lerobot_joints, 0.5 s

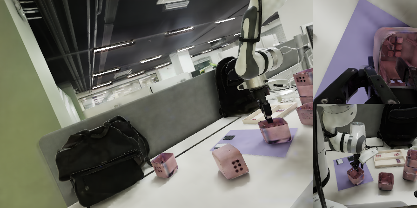R joints -20 16 11 -143 2 156 -58, 453 -65 86, -4 4 -100, -72 69 6, 36. Camera -83 600 399, 95 -30 -7, -31 -88 -36
{"j1.pos": -19.6, "j2.pos": 15.8, "j3.pos": 10.6, "j4.pos": -142.8, "j5.pos": 2.0, "j6.pos": 156.3, "j7.pos": -57.6, "grip.pos": 43}

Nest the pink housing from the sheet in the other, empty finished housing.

{"j1.pos": -18.9, "j2.pos": 18.5, "j3.pos": 9.5, "j4.pos": -142.0, "j5.pos": 0.2, "j6.pos": 158.9, "j7.pos": -56.8, "grip.pos": 26}
